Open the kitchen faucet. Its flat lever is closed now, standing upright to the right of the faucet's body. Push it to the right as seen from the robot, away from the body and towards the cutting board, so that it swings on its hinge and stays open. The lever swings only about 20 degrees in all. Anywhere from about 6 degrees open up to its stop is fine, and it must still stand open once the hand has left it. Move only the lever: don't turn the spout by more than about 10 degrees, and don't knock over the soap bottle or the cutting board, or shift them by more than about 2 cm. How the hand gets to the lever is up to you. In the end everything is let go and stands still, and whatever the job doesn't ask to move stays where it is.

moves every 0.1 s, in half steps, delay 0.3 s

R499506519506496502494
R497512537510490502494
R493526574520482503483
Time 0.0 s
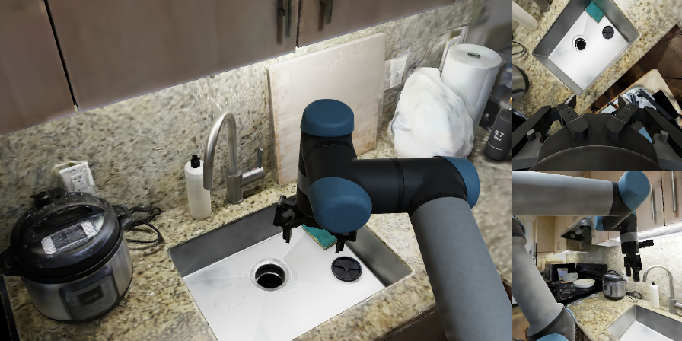C541 R526676401501600504597500475085

R491538603528474506483
R487552636538464508473
R484560659543458510474
R481566675548454510468
R480570683551452511470
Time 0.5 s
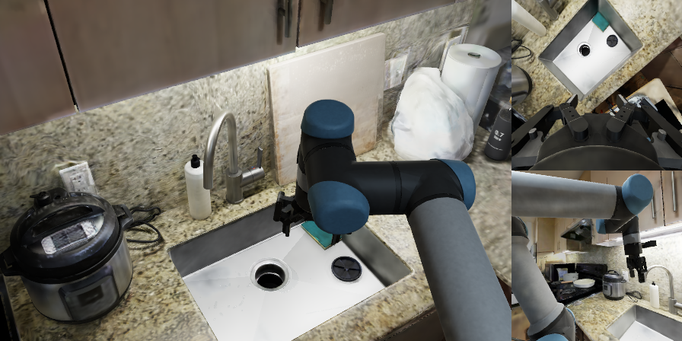C541 R525677409499599512598504482075

R479572685551452511467
R478574686553450512471
R476574686553450512467
R474574685553450512471
R473576684554450510472
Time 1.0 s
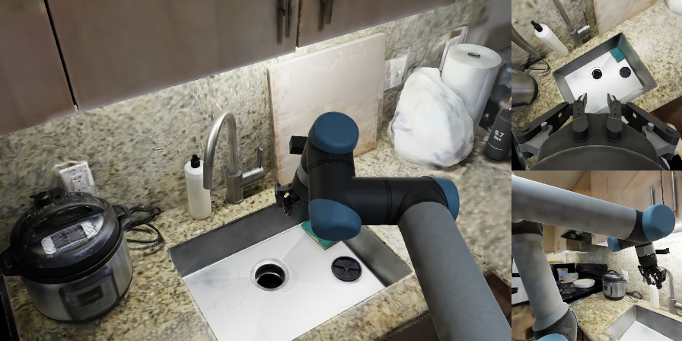C541 R522686435488593535599511507041

R469576683554450510476
R465578681554450510487
R461578680551450511491
R458574666550454510500
R456568650546458509500
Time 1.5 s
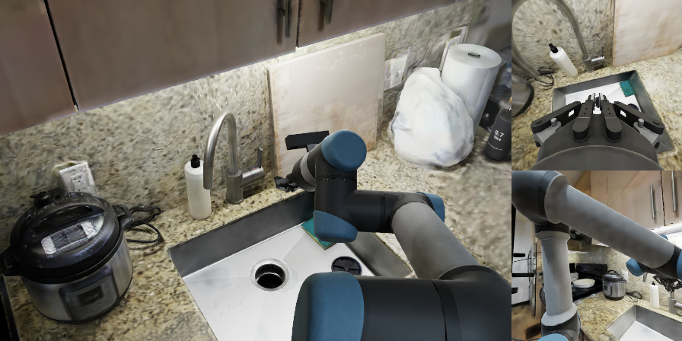C541 R518696464471579554593510536006

R459558619538466508500
R465548592529472507500
R475534559519482505499
R485522535512488502499
R493514519506494502499
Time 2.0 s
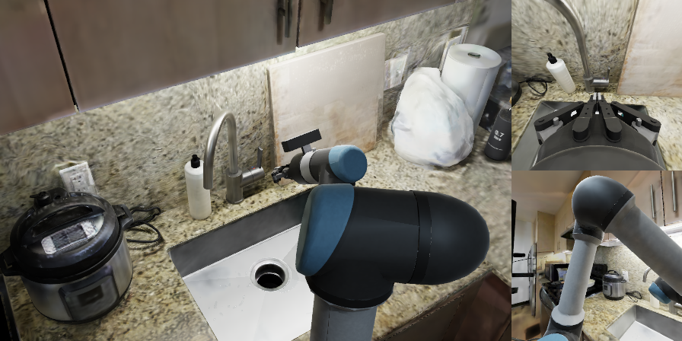C541 R511705488453562563582503558001

R496510509
R500506504
R501506503
R502504501
hold
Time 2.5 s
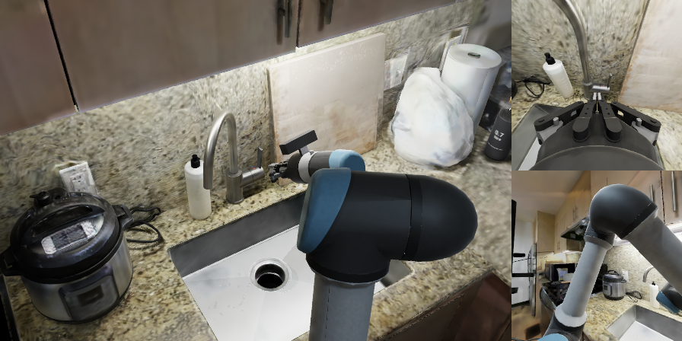C541 R509708494448557564578500563001

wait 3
R490508515
R478518530
R460532555
R443542577
R431550591
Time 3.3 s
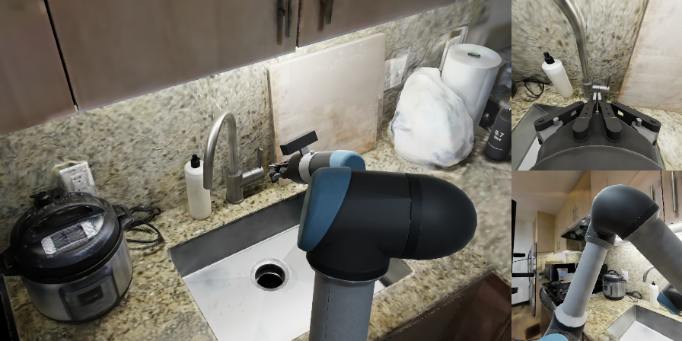C541 R509709494448557564578500563001

R425556602
R431552596
R439548586
R457536569
R470528555
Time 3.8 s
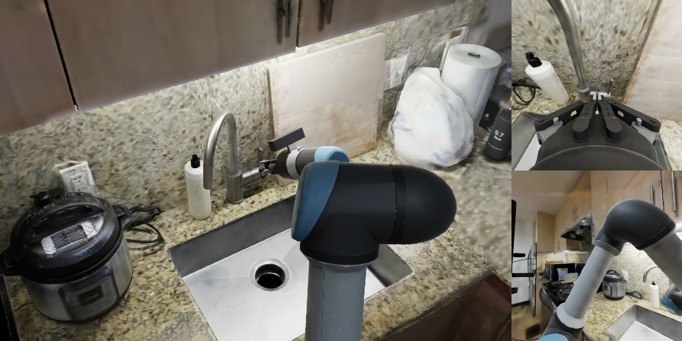C541 R501715506448557564578501563001

R488518543
R500514534
R511508528
R519506522
R524504520
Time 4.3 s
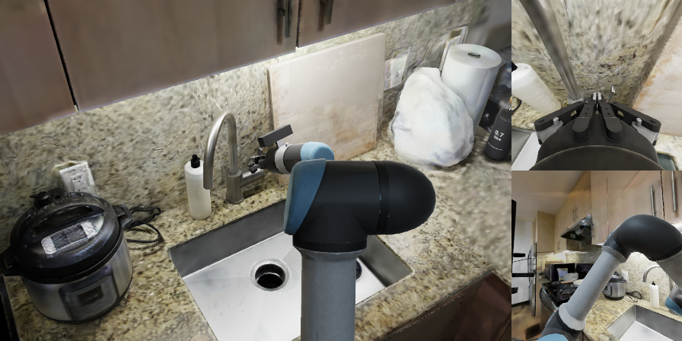C541 R496721516448557564578500563001

R527502519
R525500518
R523498517
R520498514
R515498510
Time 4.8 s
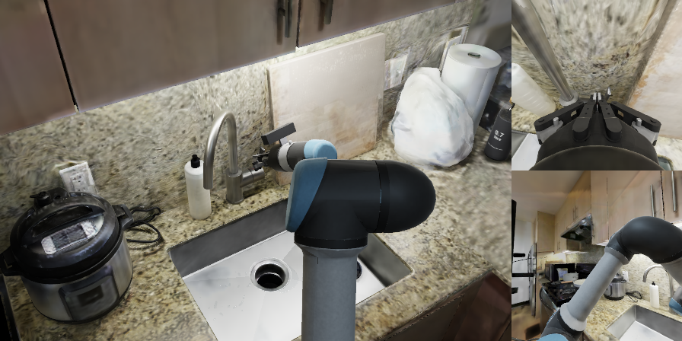C541 R499722520448557564578500563001

R510500508
R507500505
R505500504
hold
hold
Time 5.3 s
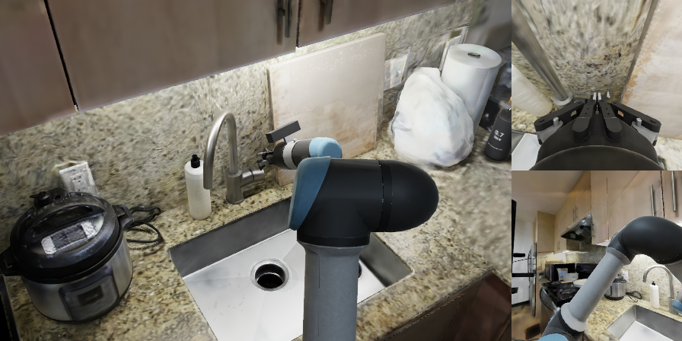C541 R501722521448557564578500563001

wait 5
R501494492
R503488482
R514472463
R525458445
R540440428500500500540
R552426415500500500540
R558422411500500500540
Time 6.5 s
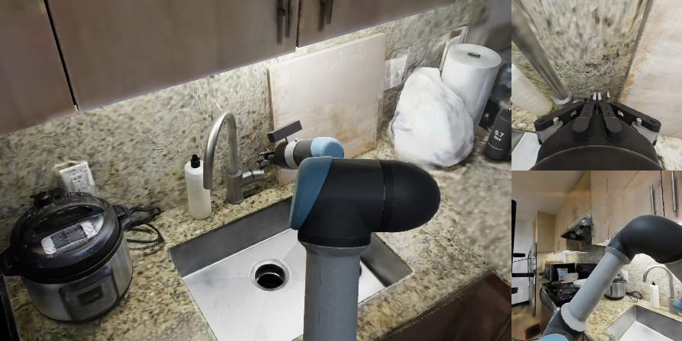C541 R502721521448557564578500563001

R559422411500500500540
R553434424500500500540
R544446435500500500540
R529462453500500500540
R516476470500500500540
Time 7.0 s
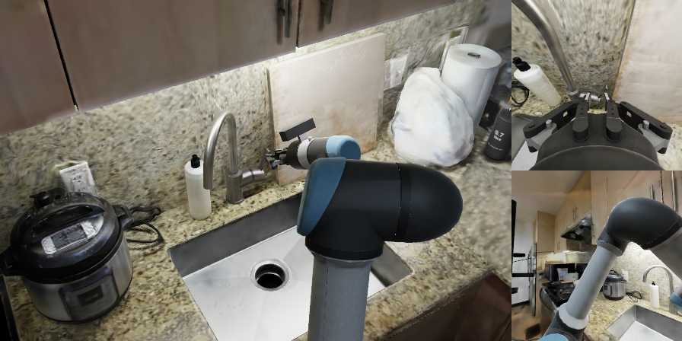C541 R510711509448557564578500563034

R507486481500500500535
R502492488500500500522
R501494492500500500508
R498496493
R498496493
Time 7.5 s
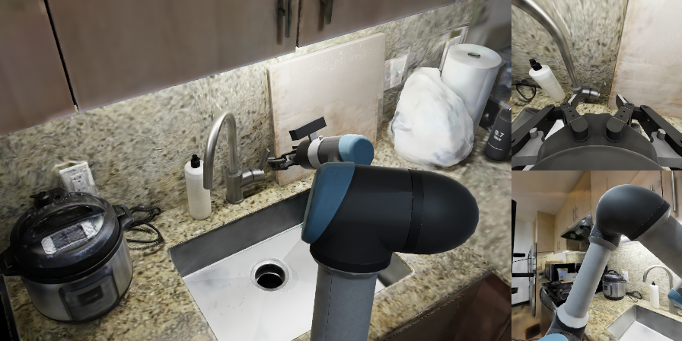C541 R515706504449557564578500563079

R498498495
hold
hold
hold
hold
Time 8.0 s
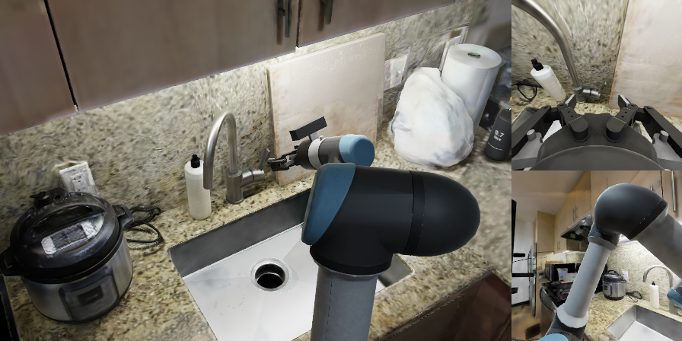C541 R515705503449557564578500563085

hold
hold
hold
hold
hold
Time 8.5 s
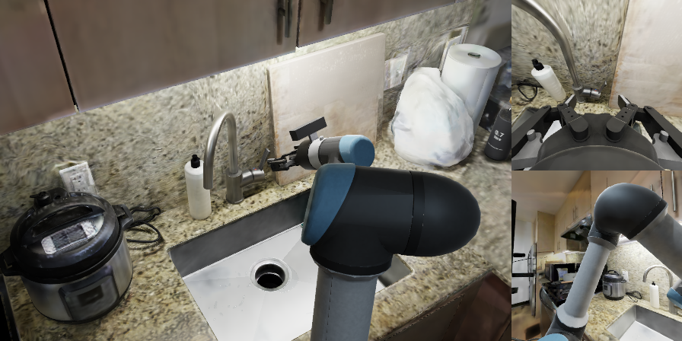C541 R515705502449557564578500563085

hold
hold
hold
hold
hold
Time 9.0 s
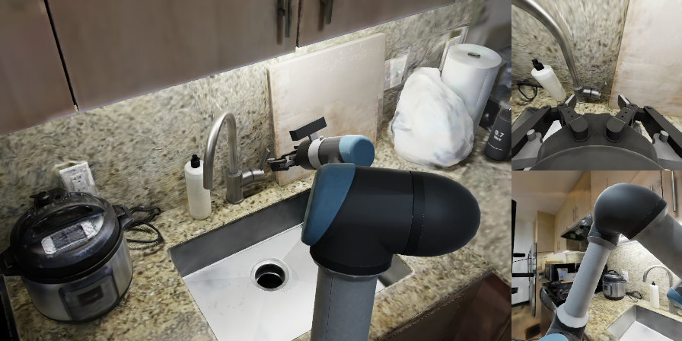C541 R515705502449557564578500563085

hold
hold
hold
hold
hold
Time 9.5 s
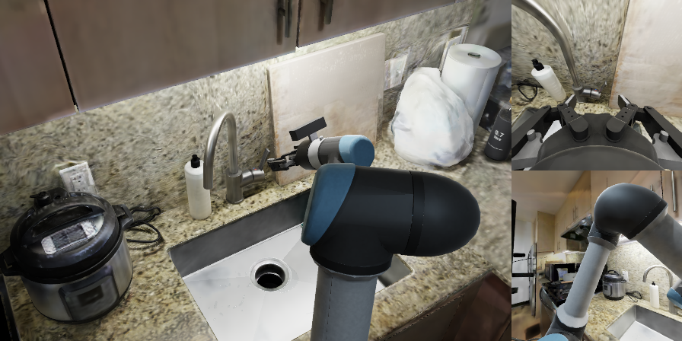C541 R515705502449557564578500563085

done
